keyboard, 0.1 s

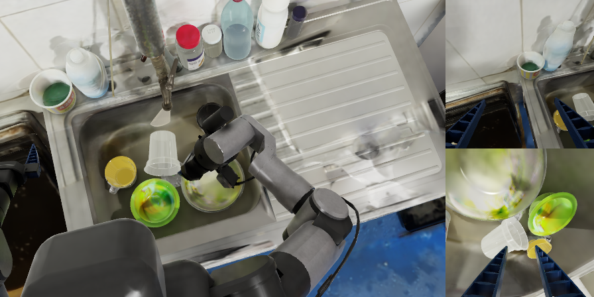R -103 1272 321, -44 90 -1, -48 -24 -84, 40. L -475 1047 299, -9 57 82, 100 3 8, 101. Camera 1433, 0 96 28, 100 0 0

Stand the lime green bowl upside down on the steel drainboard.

R> a6 f14 s5 k3 q1 j1 x1
